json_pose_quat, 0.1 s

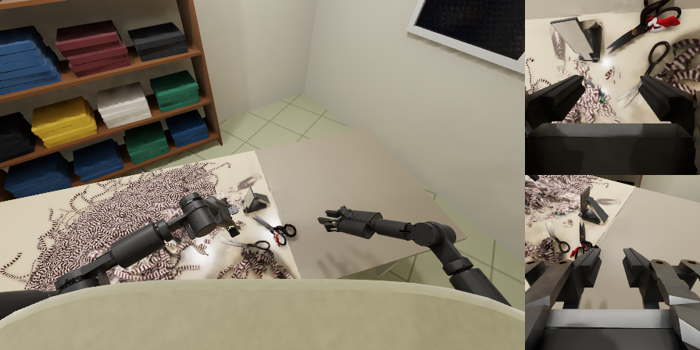R 544 -224 176, 53 49 -70, 67 -74 -1, 31. L 560 127 137, 35 -20 -91, -88 -40 -25, 74. Base. Camera 120 0 943, 64 2 -77, 0 -100 -2
{"right": {"position": [0.544, -0.224, 0.176], "rotation": [0.143, -0.859, -0.332, -0.363], "gripper": 0.031}, "left": {"position": [0.560, 0.127, 0.137], "rotation": [0.015, -0.810, 0.549, -0.207], "gripper": 0.074}, "base": [0.000, 0.000, 0.000]}

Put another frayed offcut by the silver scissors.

{"right": {"rotation": [0.144, -0.859, -0.331, -0.364], "gripper": 0.032}, "left": {"position": [0.559, 0.127, 0.141], "rotation": [0.014, -0.809, 0.549, -0.209], "gripper": 0.077}, "base": [0.000, 0.000, 0.001]}
